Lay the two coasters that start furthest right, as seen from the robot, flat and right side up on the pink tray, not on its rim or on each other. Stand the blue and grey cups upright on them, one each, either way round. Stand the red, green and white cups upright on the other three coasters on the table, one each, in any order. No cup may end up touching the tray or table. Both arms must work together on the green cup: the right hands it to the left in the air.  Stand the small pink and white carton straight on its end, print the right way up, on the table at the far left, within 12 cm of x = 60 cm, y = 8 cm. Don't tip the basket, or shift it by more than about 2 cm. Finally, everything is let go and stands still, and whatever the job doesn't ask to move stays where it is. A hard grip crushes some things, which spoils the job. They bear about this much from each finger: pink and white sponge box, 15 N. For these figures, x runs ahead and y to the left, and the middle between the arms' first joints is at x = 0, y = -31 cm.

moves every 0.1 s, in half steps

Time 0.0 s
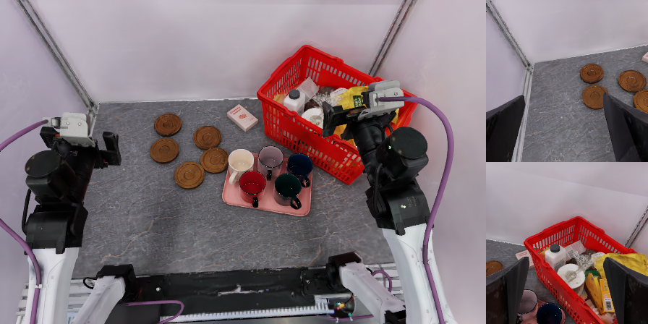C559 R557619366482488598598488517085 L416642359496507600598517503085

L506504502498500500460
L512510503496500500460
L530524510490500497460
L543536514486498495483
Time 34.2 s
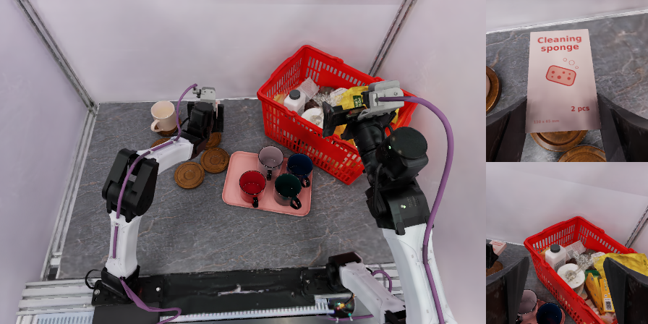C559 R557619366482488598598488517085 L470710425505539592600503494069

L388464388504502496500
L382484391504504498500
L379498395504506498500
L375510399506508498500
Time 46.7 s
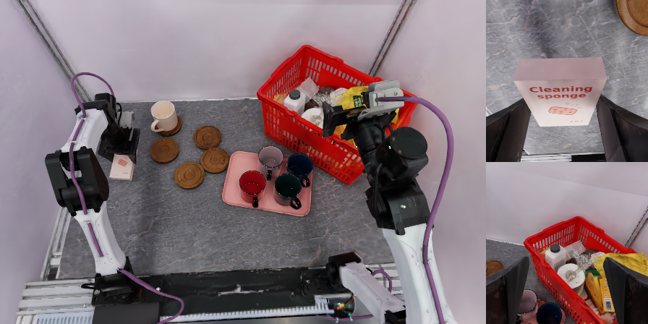C559 R557619366482488598598488517085 L400721388498598519600503494069

L473432623600490499500
L471438635600490499500
L472434641602492500500
L470424647602494500500
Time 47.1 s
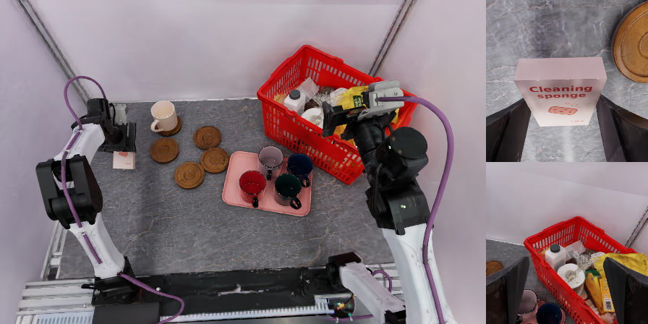C559 R557619366482488598598488517085 L398721398497588548600504499069

L468412646604494500500
L468402644604494502500
L468398638606494502500
L471400629604494502500
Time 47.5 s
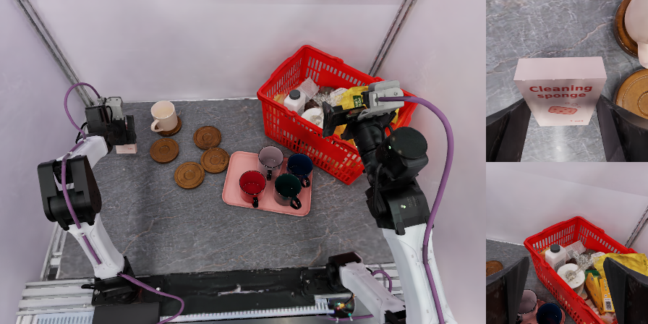C559 R557619366482488598598488517085 L396719415494561579600504504069

L472412619602494502500
L473434597590494501500
L476448577582496502500
L479450553572496502500
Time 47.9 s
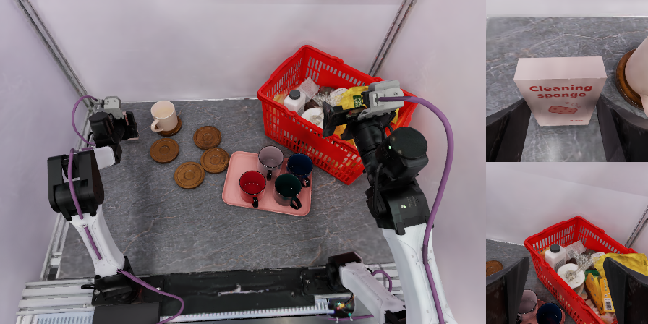C559 R557619366482488598598488517085 L394720427492534594600501508069

L482446539566496504500
L483444527554498503500
L483448519544498502500
L483448513534498504500
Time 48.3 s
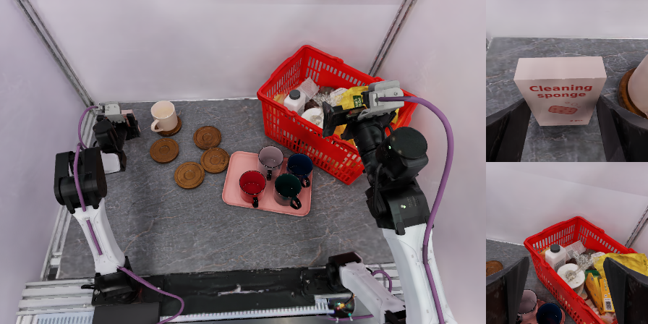C559 R557619366482488598598488517085 L393720430491518598600500509069

L485452509526500503500
L486458505520500503500
L486464503518500501500
L486466503516500501500
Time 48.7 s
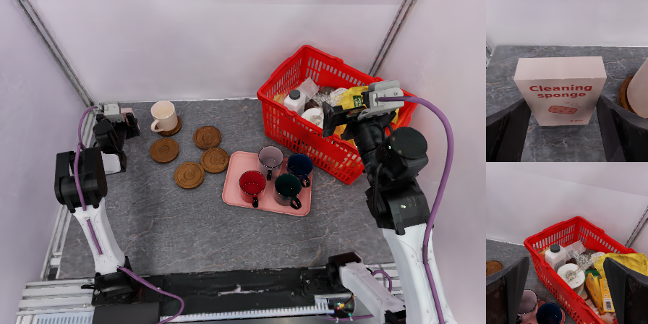C559 R557619366482488598598488517085 L393718431491514599600500509069

L486468503516500501500
L488472501512500501500
L494478502510500501500
L502488502506500500500
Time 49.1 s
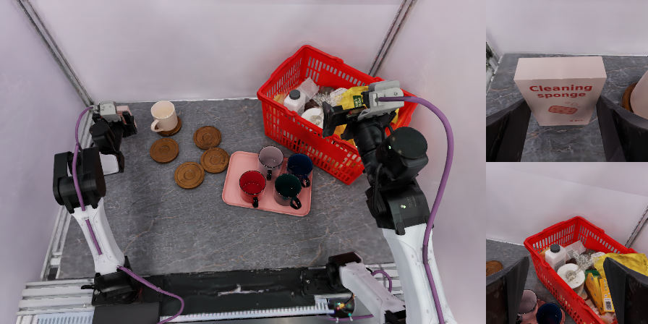C559 R557619366482488598598488517085 L391715431490509599599500510069

L504492502
L504498500
L504502500
L504502500
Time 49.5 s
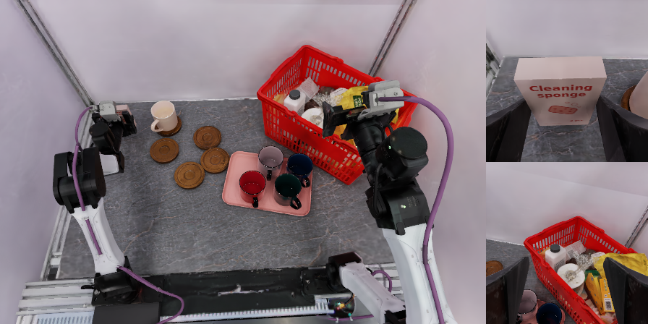C559 R557619366482488598598488517085 L391714431490507599599500510069

L504502500
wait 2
L500512500
L502520500496500500500
L502532500494500500500
L502542500492500500500
L502542502
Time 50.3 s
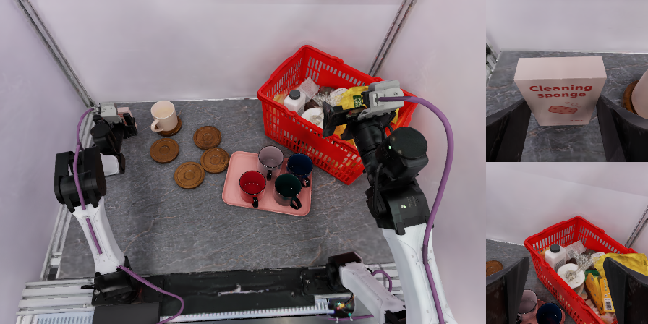C559 R557619366482488598598488517085 L391717431490509599599500510069

L502536502
L502522502
L500510504
L500504504
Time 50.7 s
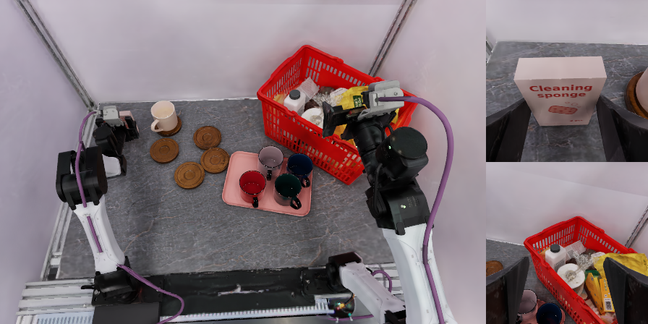C559 R557619366482488598598488517085 L391722431490511599599499510069

L502504504
L500504504
L502504502
L502504502500500502517
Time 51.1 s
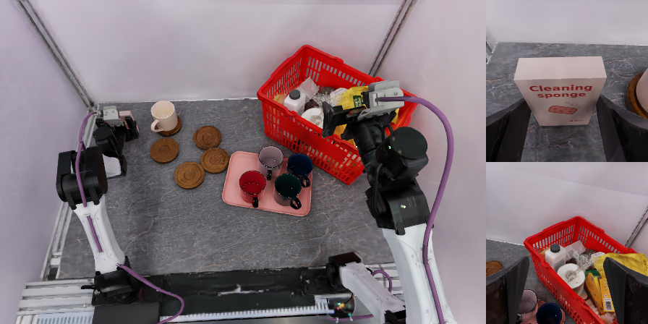C559 R557619366482488598598488517085 L391722431490511599599499510070

L500504502500500502517
L502502502500500502514
L502498504
L500494504
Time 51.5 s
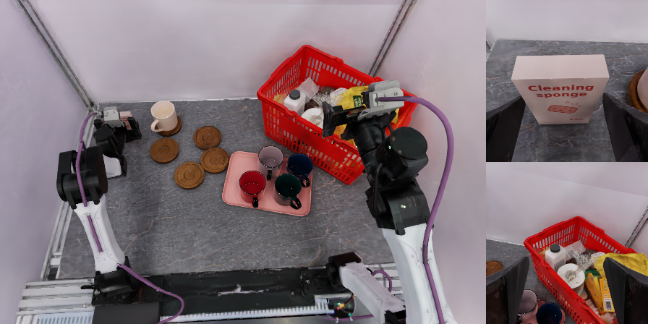C559 R557619366482488598598488517085 L391723431490512599599499510084

L500494504
L500494494
L503492484
L504492464
L507492444
L507480446
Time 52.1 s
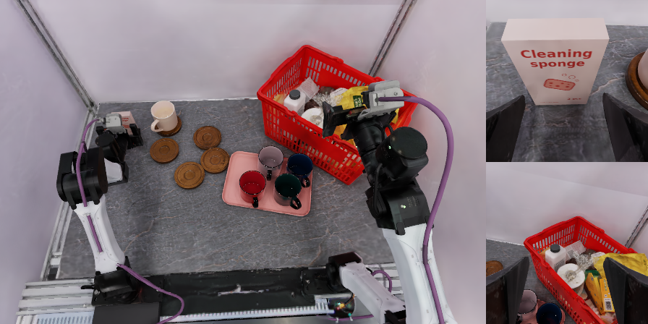C559 R557619366482488598598488517085 L393730425490517598599499510084

L504450458508500502500
L514426469510502505500
L526424465506504506500
L555428455496508506500
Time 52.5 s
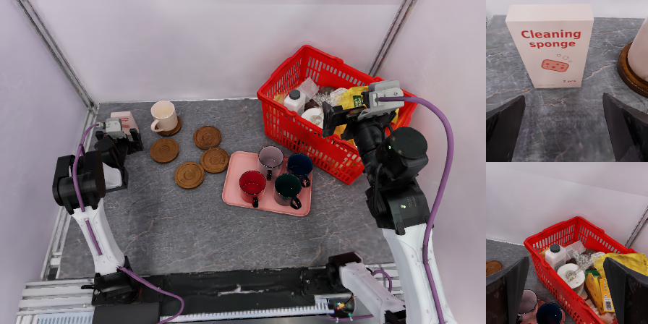C559 R557619366482488598598488517085 L394727419490517598600499510084

L579436446486510505500
L606444436474512505495
L616454426466512506495
L621466418460510506492
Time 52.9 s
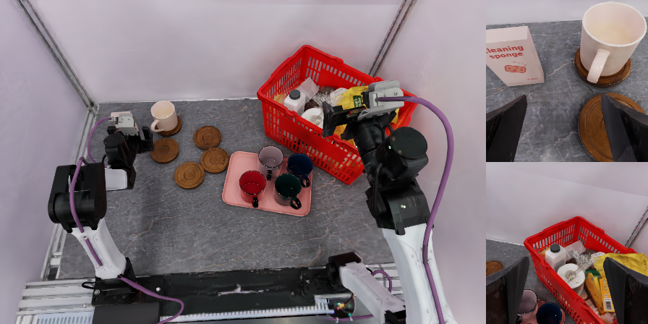C559 R557619366482488598598488517085 L413714412499522597600502501080

L617480412454510507492
L611496408448508507492
L603506405446506507492
L603502407444504507492
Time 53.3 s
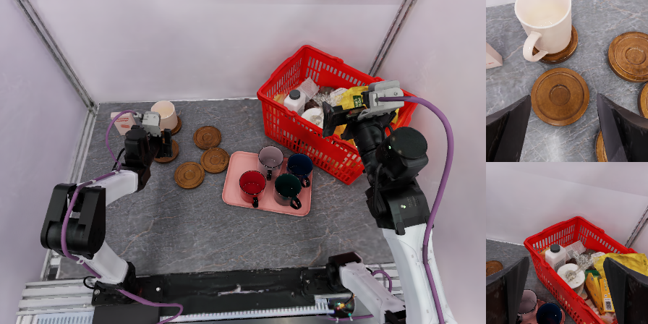C559 R557619366482488598598488517085 L434710401507541591599506490069

L605486414448504507492
L605476416450502505492
L601476413452502505492
L597482407450500507492
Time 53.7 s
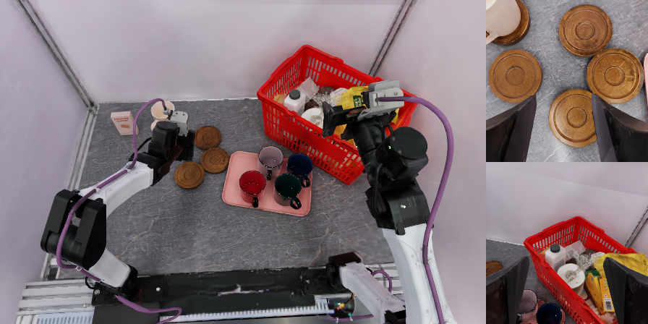C559 R557619366482488598598488517085 L456706392513558581598506480058

L599486403450500507492
L601494403447500509492
L601510403445500511492
L595526403443498515492
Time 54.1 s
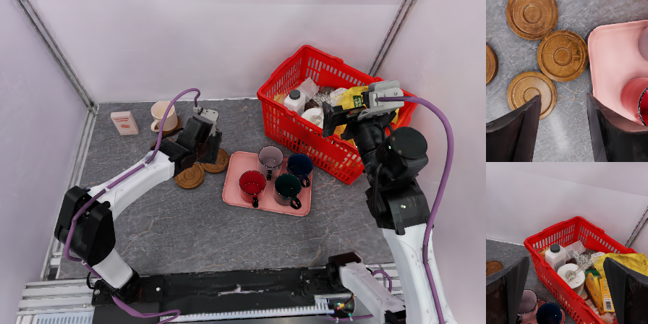C559 R557619366482488598598488517085 L475700383517569570596503473048

L591530403443498515492
L579528410449498515492
L569528418455496514492
L548532430463496514492
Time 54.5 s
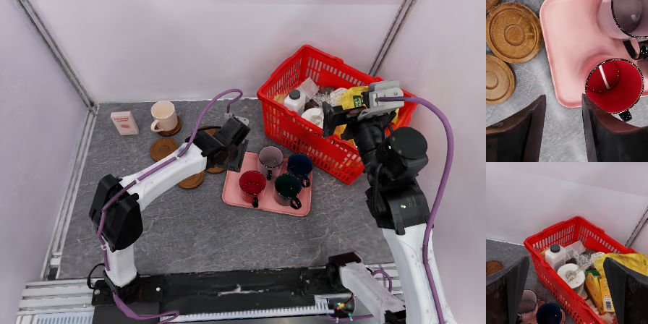C559 R557619366482488598598488517085 L496704372517583553595501468036

L537536440467496510493
L516532457475494509500
L502526470482494507500
L489512479488494505500
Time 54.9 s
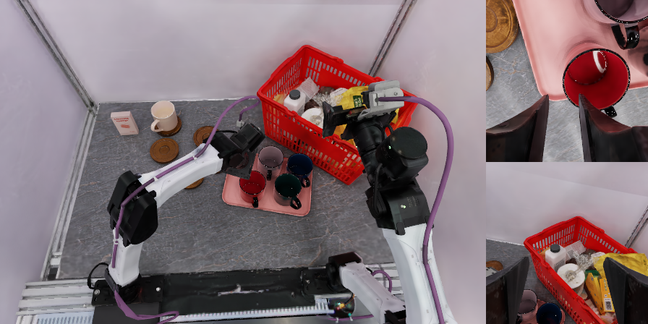C559 R557619366482488598598488517085 L501709368514588545595501468031

L487502485492494504500
L489496485492496504500
L489496485492496504500
L489496485492496504500
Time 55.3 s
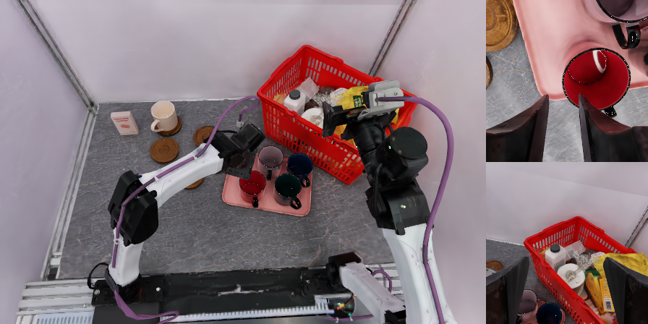C559 R557619366482488598598488517085 L501709367514589544595501469031

L489498487494496504500
L489500487494498504500
L490500491
L494500494
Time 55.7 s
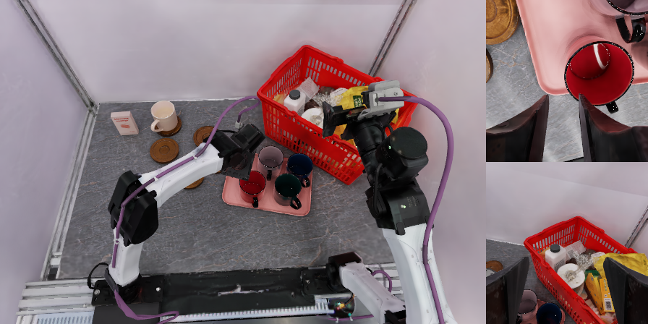C559 R557619366482488598598488517085 L500709366512590542595502470031

hold
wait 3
L504508504
L508516506
L511540513
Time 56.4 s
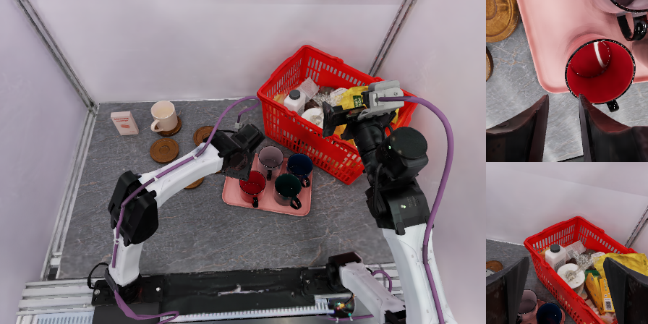C559 R557619366482488598598488517085 L500710366511590542595502470031

L515562519
L513576523
L507580520
L503564516
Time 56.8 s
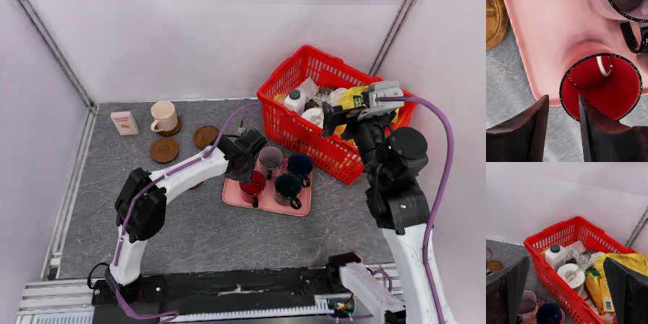C559 R557619366482488598598488517085 L502718367511591541595502470031

L505544514
L501528512
L499520510
L494520506
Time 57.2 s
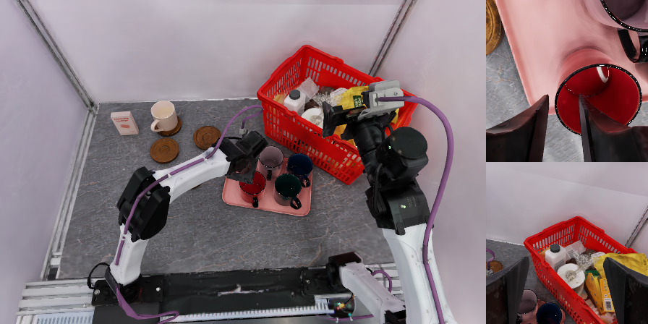C559 R557619366482488598598488517085 L503720369513590542595501470031

L492522504
L492522504
L490522503
L492518504500500502469
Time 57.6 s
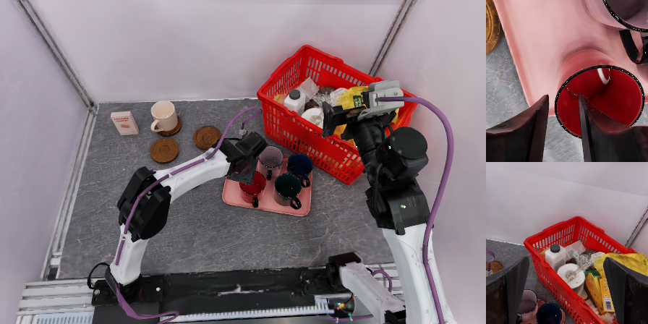C559 R557619366482488598598488517085 L503721368513590542595501470031

L494512504500500502469
L496504504500500500481
hold
L500502504
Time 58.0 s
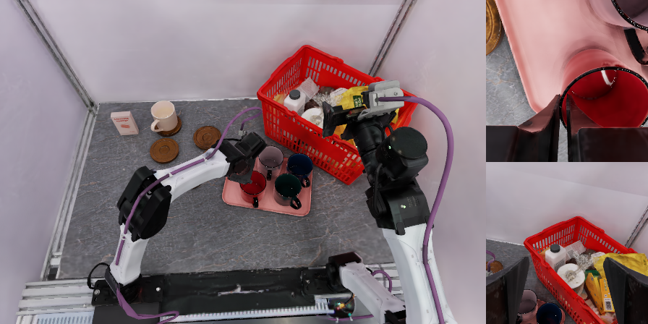C559 R557619366482488598598488517085 L502722369512590542595501470006

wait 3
L502492504
L502480504
L504454506
L506428508
L506416508
L508404506
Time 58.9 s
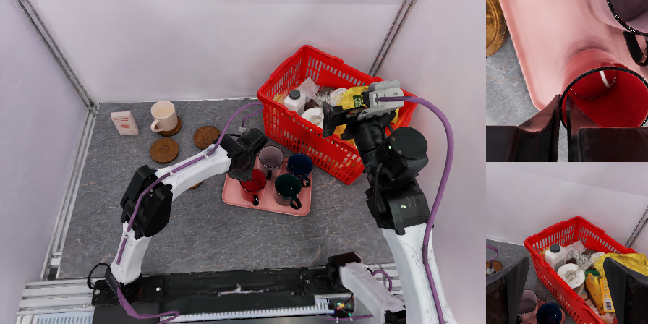C559 R557619366482488598598488517085 L503719370510591540595502470006

L502412504504500496496
L496426502
L474434505
L453430511
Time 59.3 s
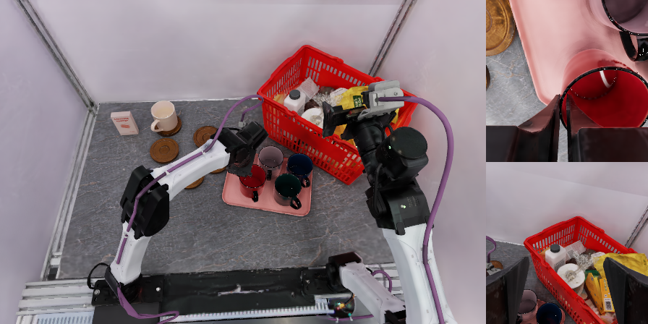C559 R557619366482488598598488517085 L501715371509591539596503471006

L418420526504502496496
L392406534506502494496
L364394541508504492496
L351386548511506491496
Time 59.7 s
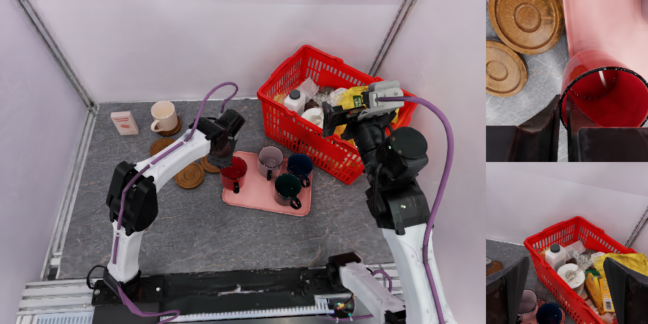C559 R557619366482488598598488517085 L483712378506593537596504474006

L353398558513508489496
L356416564511512491496
L364442571508514492496
L372458577506516494496
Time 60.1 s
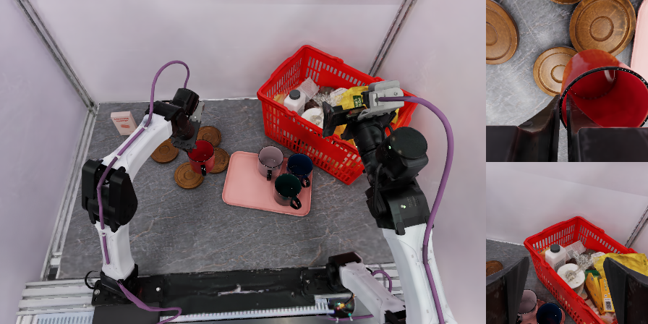C559 R557619366482488598598488517085 L456707390507592538597503476006

L381466584508518492496
L389478592510518493496
L398490579508518492496
L408492571508516492496
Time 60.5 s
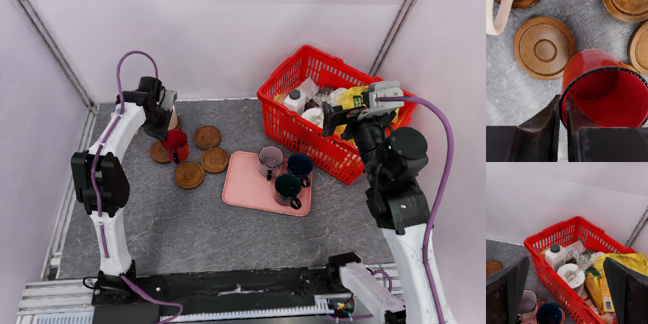C559 R557619366482488598598488517085 L433711403508592538597502475006

L429486558510516493496
L447480549510516493496
L476474531510514493496
L499470524510512493496
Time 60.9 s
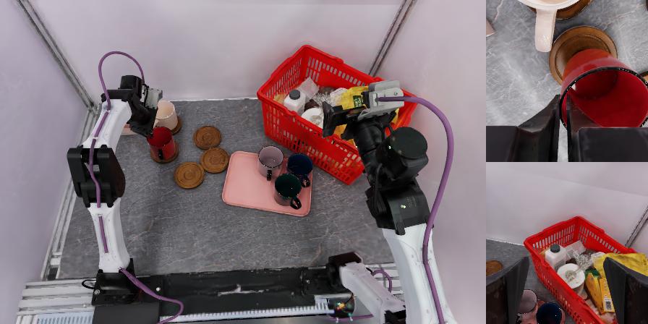C559 R557619366482488598598488517085 L421716409509592537596502473006

L515462513510510493496
L521456513512508493496
L523456513512508493496
L523456513512506493496
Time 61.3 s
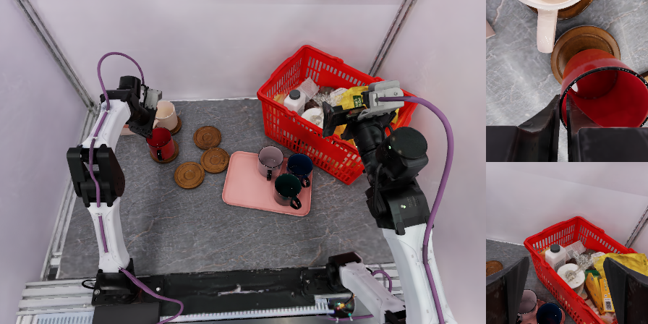C559 R557619366482488598598488517085 L421716410510592537596502471006

L521456511510506493496
L521456511510506493496
L520456509510504495496
L514460509508504494496
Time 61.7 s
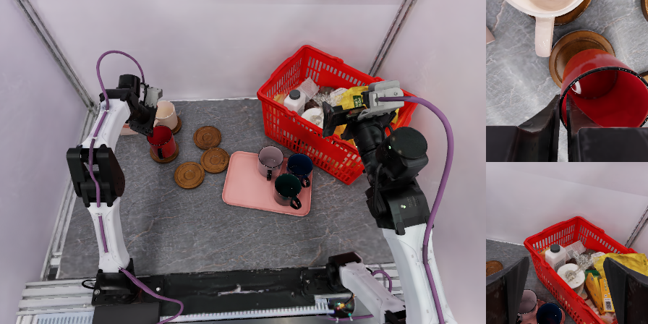C559 R557619366482488598598488517085 L422715411512591539595500470006

L508468502506502496496
L506472500
L504482496
L502484494
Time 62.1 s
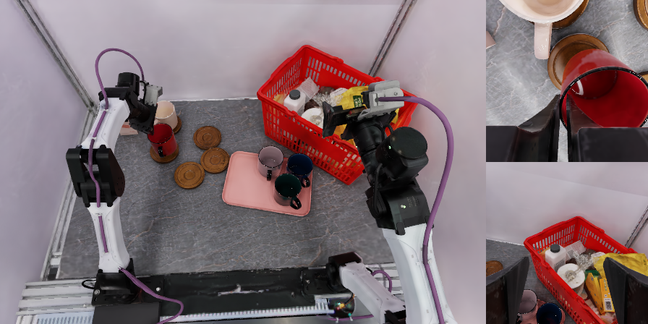C559 R557619366482488598598488517085 L423713411514591540595499469006

L502484496
L502484498
L502488500
L502496500
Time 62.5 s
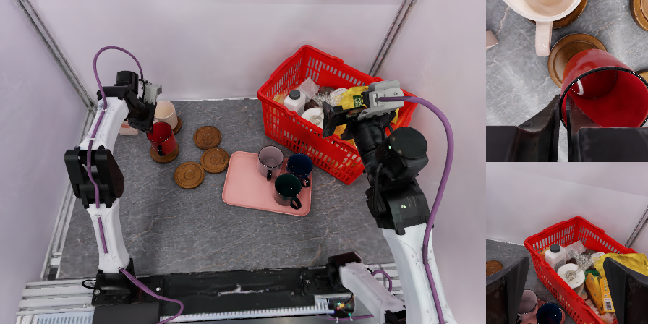C559 R557619366482488598598488517085 L423711411514590541595499469006

hold
L500506500
L498506500
L498506500
L498506500
L498506500
L498506500
L498506500
L498506500
L490512505
L481516511
L477532513
L479548517
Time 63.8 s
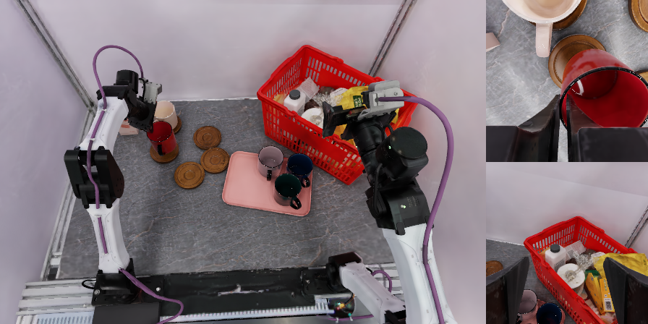C559 R557619366482488598598488517085 L423710412514590542595500468006

L479558513
L481564513
L486564507
L490558503494498500496
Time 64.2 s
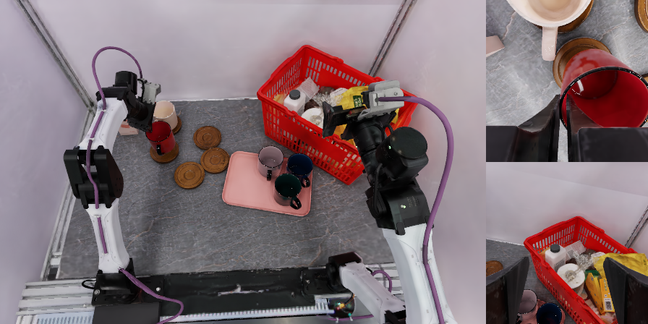C559 R557619366482488598598488517085 L421711413514589543595501468006

L490554503494498500496
L490552503494498500496
L490548501492498500496
L490546501494498500496
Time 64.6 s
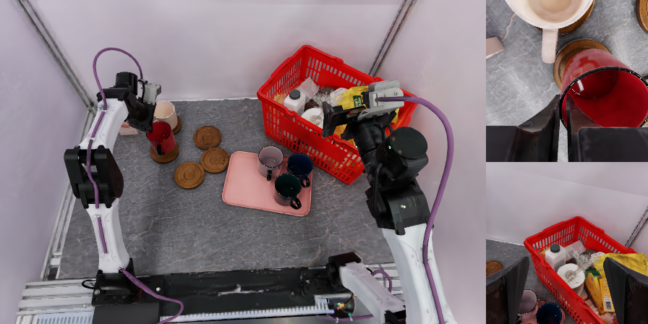C559 R557619366482488598598488517085 L421713413514589543595501468006

L490544499492498500496
L492534498494500500496
L496524500
L500514502
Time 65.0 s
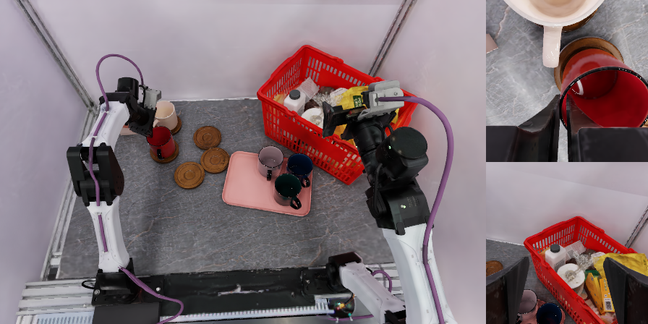C559 R557619366482488598598488517085 L420719413513591540595500469006

L502512502
L504512502
L504506500
L502504500
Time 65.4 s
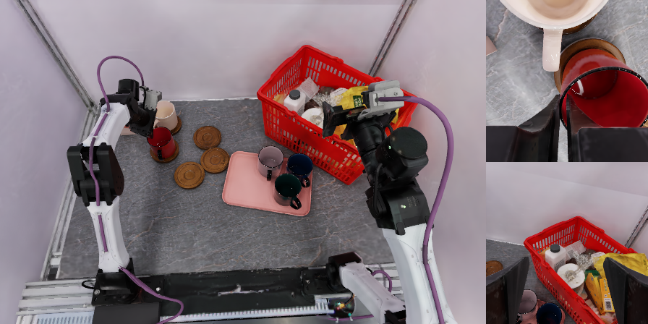C559 R557619366482488598598488517085 L420721413513590541595500469006

L502504498500500500526
L502504496500500500526
L502504494498500500522
L501504490
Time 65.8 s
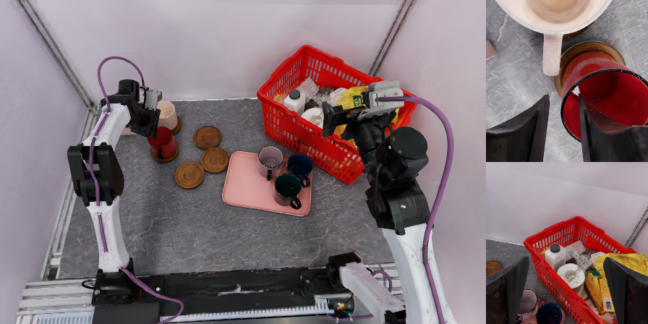C559 R557619366482488598598488517085 L420721414514590542595500469030

L501500490
L500500492
L500500492
L501488490
L501478490
L499456490
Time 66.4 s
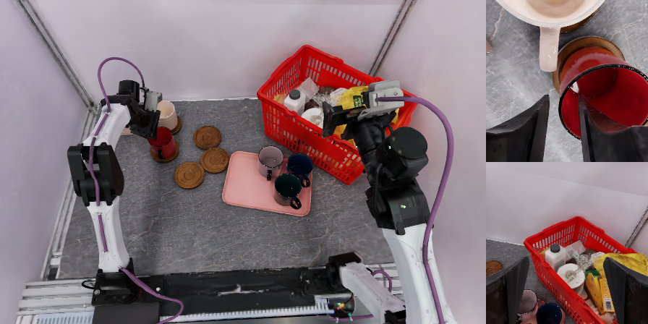C559 R557619366482488598598488517085 L420722413514591540595499469030

L498436494
L496414498
L496404496
L498414492
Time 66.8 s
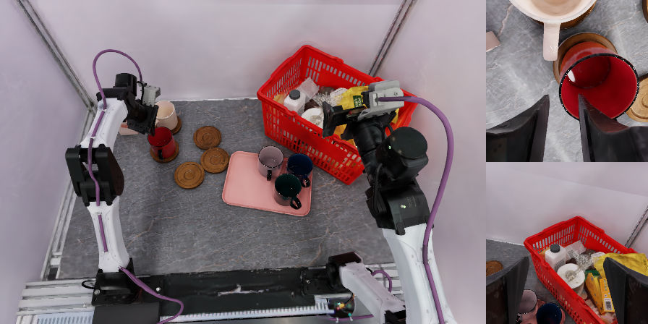C559 R557619366482488598598488517085 L420713412514591540595499469030

L499426490
L509444488
L517450489502500500500
L542450492506502496500
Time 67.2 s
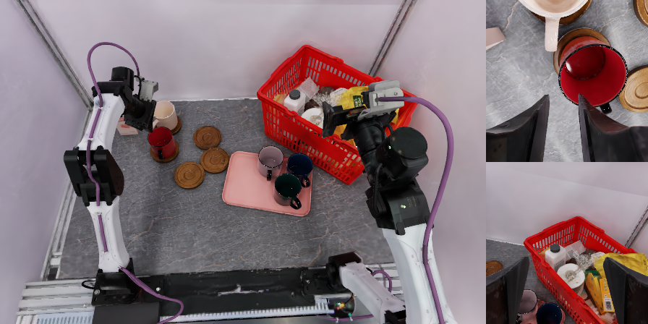C559 R557619366482488598598488517085 L420708411514591539595499469030

L562446495508504494500
L604444494513506491500
L637440491515508485500
L647454486517510481500
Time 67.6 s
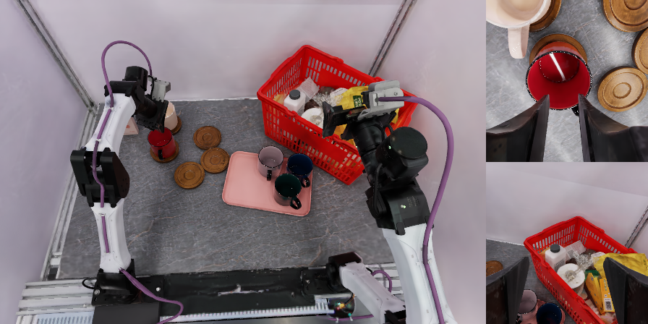C559 R557619366482488598598488517085 L431706410517591538594497466030

L645474488515510477500
L631516487511510477500
L623546491509510476500
L606564494509508480500
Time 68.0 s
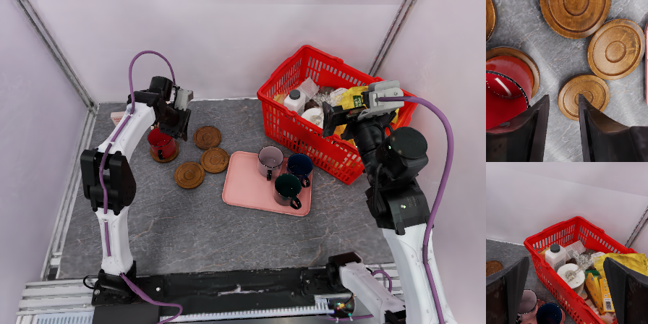C559 R557619366482488598598488517085 L453713403528589535590487459030

L596562499511506483500
L577542512515504485500
L565534520517502487500
L545520522515502489500
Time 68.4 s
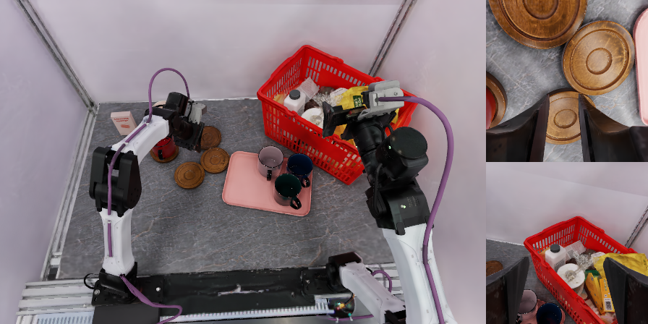C559 R557619366482488598598488517085 L462724401533588535588484456030

L533516522512500493500
L523506519508500494500
L519504513506500496500
L518506507
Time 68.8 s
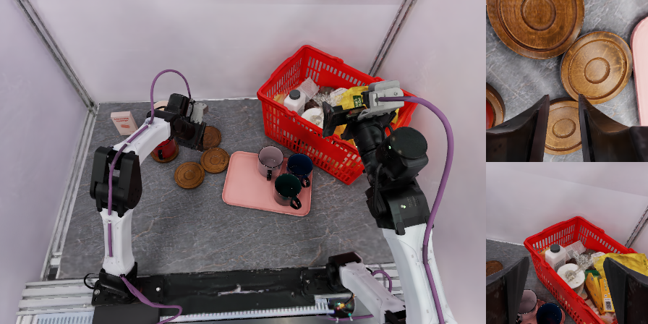C559 R557619366482488598598488517085 L464724402535586538588484456030

L516508507
L516508505
L516508505
L514508503
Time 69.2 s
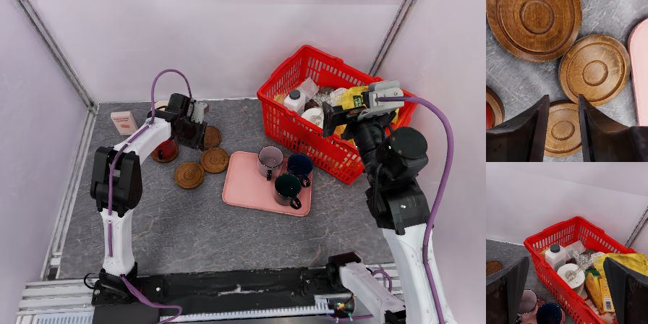C559 R557619366482488598598488517085 L464724403535585539588484456030

L510510501
L504510500
L498510500
L498506498
